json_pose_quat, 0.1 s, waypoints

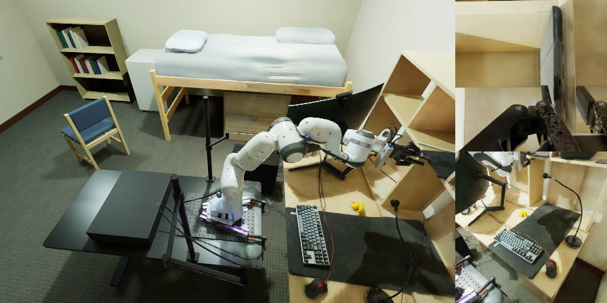R 877 73 494, 89 -46 0, 1 2 -100, 32. Camera 50 -756 1233, -7 73 -68, 99 10 0
{"arm": {"position": [0.877, 0.073, 0.494], "rotation": [0.375, -0.363, 0.606, -0.600], "gripper": 0.032}}

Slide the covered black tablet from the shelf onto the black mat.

{"arm": {"position": [0.885, 0.070, 0.494], "rotation": [0.366, -0.368, 0.605, -0.605]}}
